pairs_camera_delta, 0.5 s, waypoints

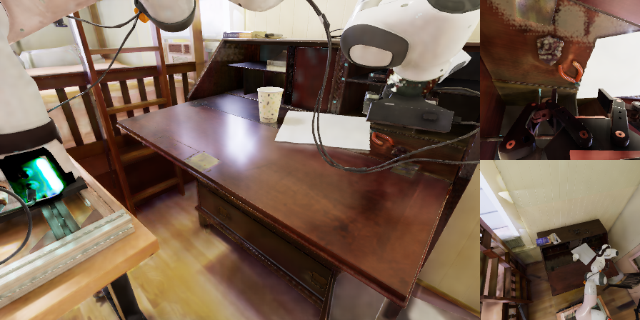R 390 -102 613, 31 36 88, -89 -22 40, 70. Camera 281, -1 -88 -48

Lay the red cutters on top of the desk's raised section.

position x=+22 y=+35 z=+59 rotation rx=+0.7 ry=+0.7 rz=-0.4 grip=+1
